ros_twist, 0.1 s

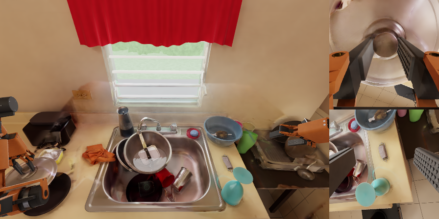R 477 -451 308, 54 20 -81, -18 -92 -35, 73. L 452 601 148, -1 4 -100, 41 -91 -4, 31. Base. Camera 49 -1 761, 81 0 -59, 0 -100 0

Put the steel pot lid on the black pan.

right_twist: {linear: {x: 0.000, y: 0.000, z: 0.000}, angular: {x: 0.00, y: 0.00, z: 0.00}}
right_gripper: {position: 0.073}
left_twist: {linear: {x: -0.121, y: -0.190, z: 0.006}, angular: {x: -0.10, y: -0.01, z: -0.13}}
left_gripper: {position: 0.000}
cmd_vel: {linear: {x: 0.000, y: 0.000}, angular: {z: 0.00}}
